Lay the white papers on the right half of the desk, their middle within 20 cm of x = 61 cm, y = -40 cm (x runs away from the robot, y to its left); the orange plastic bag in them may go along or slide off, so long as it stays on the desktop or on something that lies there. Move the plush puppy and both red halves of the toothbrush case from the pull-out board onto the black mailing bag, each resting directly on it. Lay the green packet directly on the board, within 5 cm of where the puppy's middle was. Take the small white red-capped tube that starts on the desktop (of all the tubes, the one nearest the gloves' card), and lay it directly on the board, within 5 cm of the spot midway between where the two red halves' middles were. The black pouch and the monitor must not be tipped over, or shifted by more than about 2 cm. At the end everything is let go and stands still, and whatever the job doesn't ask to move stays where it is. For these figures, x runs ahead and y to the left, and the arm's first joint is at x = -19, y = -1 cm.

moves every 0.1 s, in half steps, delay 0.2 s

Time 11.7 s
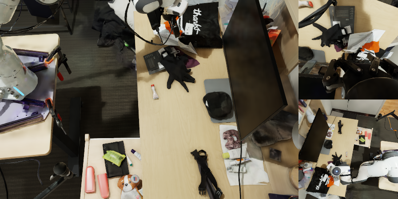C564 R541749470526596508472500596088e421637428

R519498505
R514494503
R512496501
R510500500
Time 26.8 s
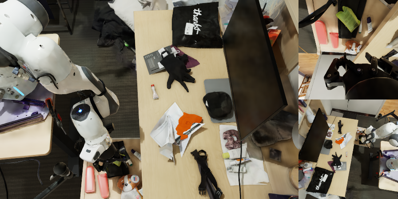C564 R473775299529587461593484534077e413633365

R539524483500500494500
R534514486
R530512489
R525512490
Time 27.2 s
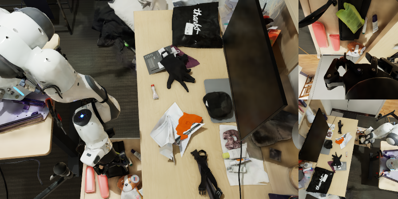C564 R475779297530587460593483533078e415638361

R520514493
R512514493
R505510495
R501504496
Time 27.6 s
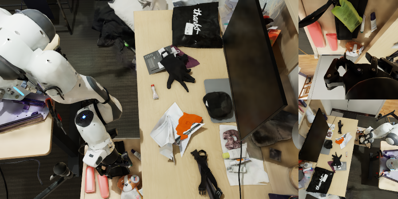C564 R478780296531586460593482533078e416640360

hold
R500494502
R499494504
R499494504
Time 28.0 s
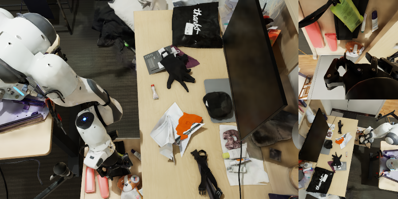C564 R478781296532586460593481533078e416642359

R497496503
R498496501
R498496501
R498496501
R498496501
R506518491
R515538481
R527566468501498502500
R534594455
R533600451
R533596453
R529582460
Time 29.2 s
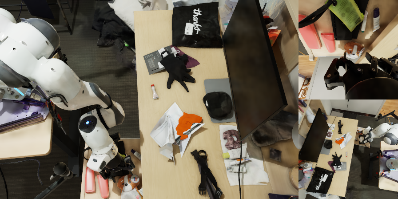C564 R481790292532586461592481534078e418649357

R527570466
R523550475
R517534482
R514524487
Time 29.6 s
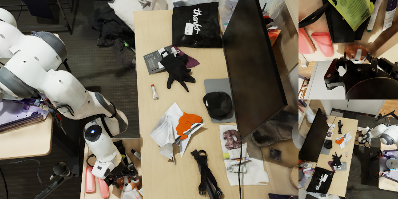C564 R484797288532586461592481533078e421657355

R509518490
R506516493
R503518495
R503516495500500502460
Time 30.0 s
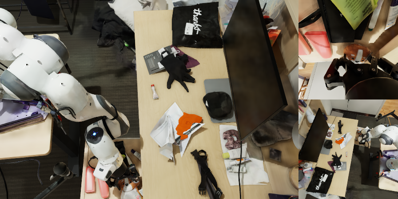C564 R485798287532586461592481533078e421660355

R503512497500500502460
R502508500500500500460
R501506502500500500460
R499508506502500500460
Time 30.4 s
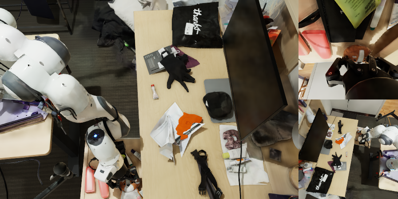C564 R485799286531586460592482534060e422661355

R499508506502500500460
R499508506502500500460
R499508506
R497508505
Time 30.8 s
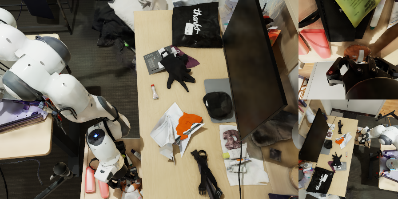C564 R486799286532586460592482534059e421660355

R497508505
R497508505
R497508505
R497508505
R497508505
R497508505
R497508505
R497508505
R497508505
R497508505
R497508505
R497508505
R497508505
R497508505
R497508505
R480494499
R461478490
R459440508
R456402528
R460358554502498500460
R468322577500494500460
R482314611500486498460
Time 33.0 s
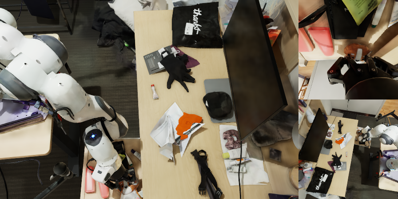C564 R482794286531587461593482534048e419654356

R489320644500480500460
R491340669500474500460
R492356679498470501490
R492366681498466501490
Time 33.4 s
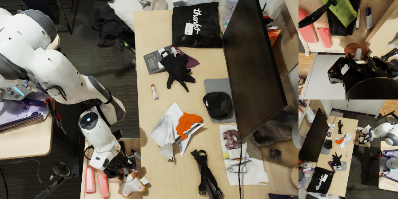C564 R486773301536586463589481541047e415636365

R493372676496466501490
R498380671494464499490
R503388670494464499490
R510402672494462499490
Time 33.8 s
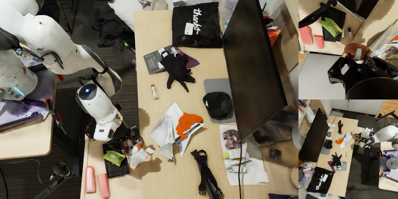C564 R492757330543585471580480557047e410621379

R515414671494462500490
R523428671494460499490
R530438668494460499490
R534450661492460498490
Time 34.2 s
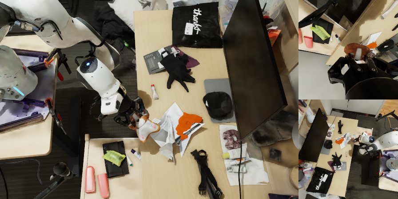C564 R500749357549585479567479571047e406615391

R539460656492460498490
R548468654492460498490
R557472650493460496490
R564476648493460496490
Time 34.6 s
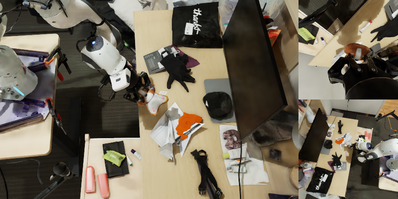C564 R507746381553584487553480582047e406614400

R569482645493460494490
R573488644493460494490
R577492645493460494490
R585496647493460494490
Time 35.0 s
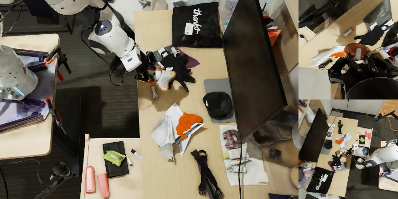C564 R516744406556583497535479591047e407616408

R589498648493458494490
R595504646494458492490
R601510641494458492490
R608518638496460491490
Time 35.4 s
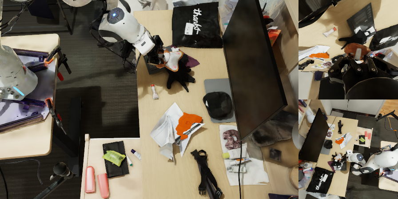C564 R527745431556582508516479596046e413622415

R613522640496460491490
R620530639496460491490
R626534639499460489490
R630538638499460489490
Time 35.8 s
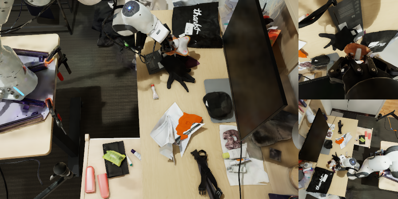C564 R540750453554582518497480598046e420633421

R635540637501462488490
R632542624501464488490
R627544617503468488490
R609552585503476488490
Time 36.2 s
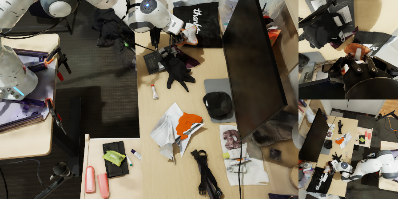C564 R555760475549582528477481595046e429654426

R597550557503484486490
R579532532506490483490
R556524514506494485490
R538520505505496489490
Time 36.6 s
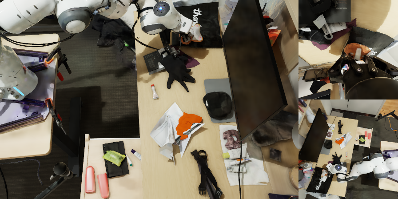C564 R562771483547582532470481594046e432672429

R527514501504498491490
R521506499502496492490
R515504498501496494490
R513500497501496494490
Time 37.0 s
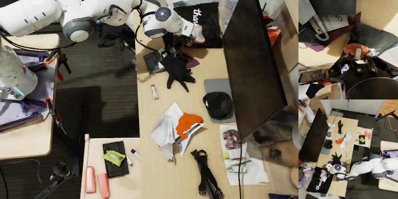C564 R565776484550580533470481593046e433682429

R511498497501496494490
R510498494
R508498494
R508498494501498496531
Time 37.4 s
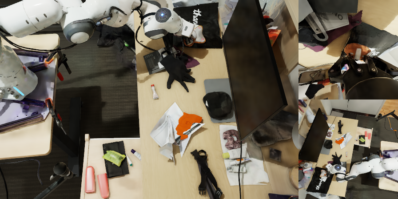C564 R566776484550580533469481593046e432684429

R508498494501498496531
R508498494501498496531
R508496494503498497522
R509490496503500497513
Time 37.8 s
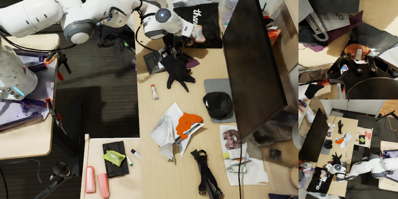C564 R566777484550580533468481593063e433684429

R509484498501500496505
R508482502
R505486505
R501490504
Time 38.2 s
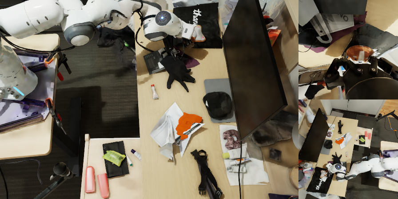C564 R566777483551579534467481593076e433685428

R501492504
R499494504
R497496503
R497498503
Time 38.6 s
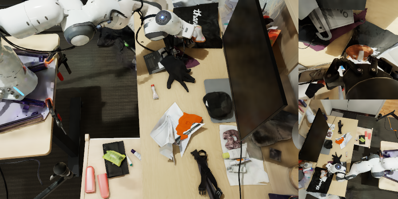C564 R567776483551579534467481593076e433685428

hold
hold
R499498496
R499498496
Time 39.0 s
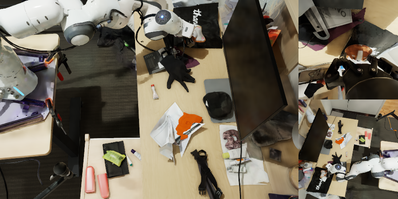C564 R567776484551579535467481592076e433685428

R499498496
R499500496
R497502495
R497502495
R497502497
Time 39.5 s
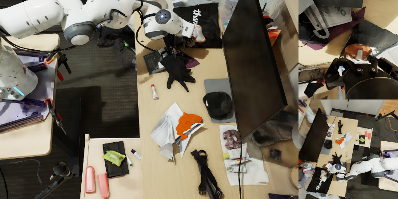C564 R567775484552578534467481592076e433685428

hold
hold
hold
hold
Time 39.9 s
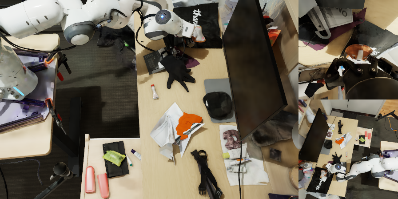C564 R567776484551579534467481593076e433684428

hold
hold
hold
hold
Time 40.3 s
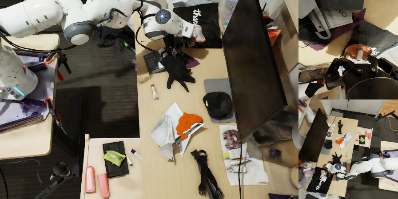C564 R567775484551579534467481593076e433683428

R491478494
R481454487
R461424467500502502500
R442402450
R417410413500508508500
R393426384499512512500
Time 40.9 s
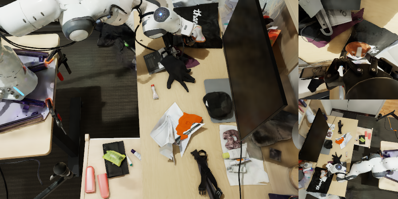C564 R566768481553578532469483593076e433672426

R374446363496516516500
R361458354494516515500
R357464355494516515500
R359468357494516515500
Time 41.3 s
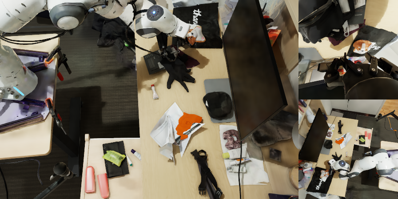C564 R555759462553581526479483596076e430650419

R362470360495516513500
R367472364495516513500
R371476366497516512500
R376478368497516512500
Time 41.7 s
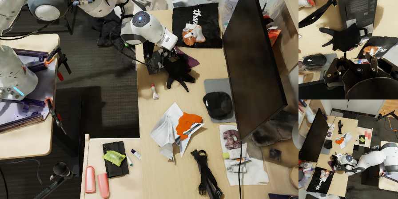C564 R538756438549585517491486599076e423633411

R381482367498516510500
R387484368496514509500
R390486371496514509492
R394486372496514509492
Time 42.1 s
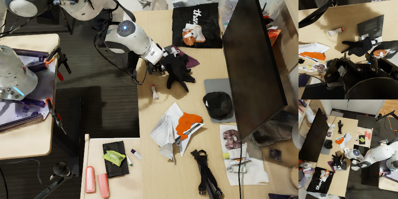C564 R521755414545589509504488599076e415622403

R395486375498514510495
R400486374498514508500
R402490374498514508500
R404494373498514510500
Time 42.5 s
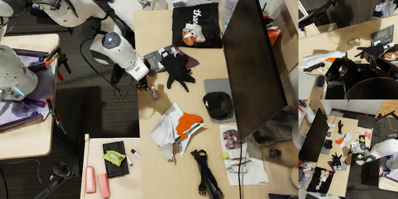C564 R503755389540592502517491598068e406615395

R406500373498514510500
R408506374498512510500
R410514374500512510500
R412522373500512510500
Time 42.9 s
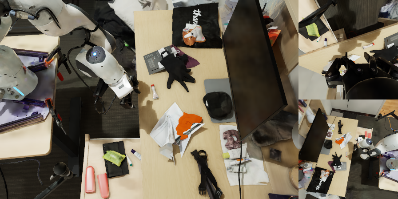C564 R489756369535593496527494596068e401611388

R416532376501512511500
R422540377501510511500
R427552381501510511500
R431564380501510511500
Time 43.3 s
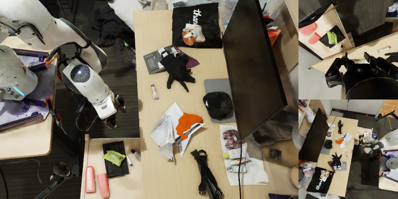C564 R471760345528595490539498592068e397611380

R446584387501508511500
R461598393502506509500
R495602420
R524604444
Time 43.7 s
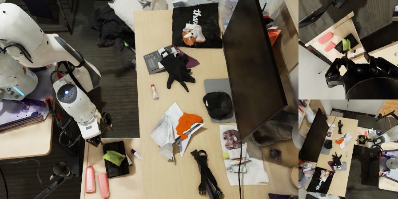C564 R458767330522597489546500589068e397614372

R539580469500494500500
R543556484499492498500
R542534490499492498500
R539518491497492495500
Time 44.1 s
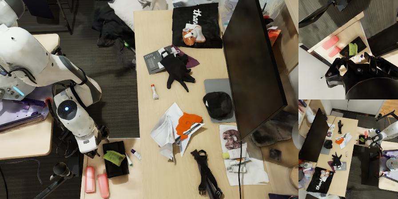C564 R457778324519598490548500588068e401621365

R537512493497490495500
R534510494499490498500
R528512497499492498500
R519512499
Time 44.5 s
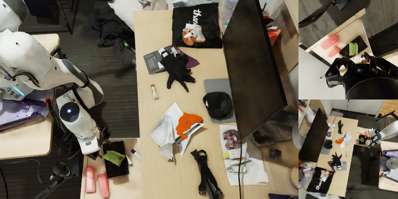C564 R459779323521597489546500589068e403623363

R510510500
R504504501
hold
R498496500
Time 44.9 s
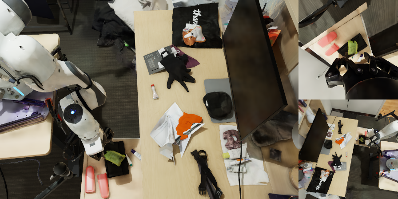C564 R462781323521597489544500590068e404625362

R498494500
R498494500
R498494500
R496494501
R496494501
R496496501
R496496501
R503518497
R508540492
R517568490500502500500
R524594485
R524600485
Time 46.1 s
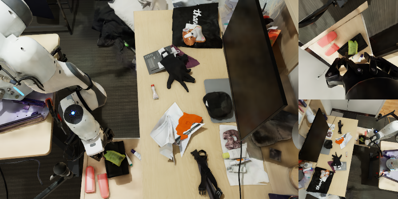C564 R462782323521597489545500589068e406628361

R524596487
R524582487
R523570489
R521550491
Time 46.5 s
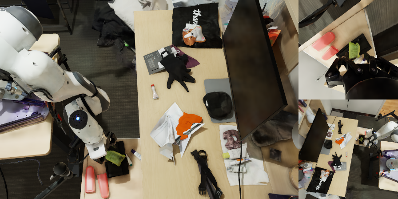C564 R464794321521597489546500589068e410636356

R517534492
R514524495
R511516497
R509514498
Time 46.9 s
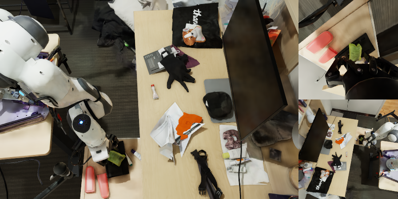C564 R465798320521597489546500589068e412640355

R508516500
R506514500500498498460
R504512499500500500460
R502508499500502500460
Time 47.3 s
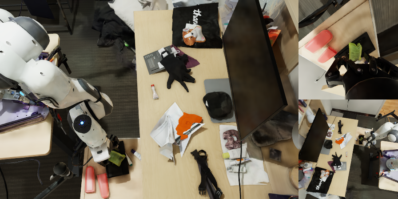C564 R466799320521597489545500589064e412641354

R500502498500502500460
R500500498500502500460
R498498500500502500460
R498498500500502500460
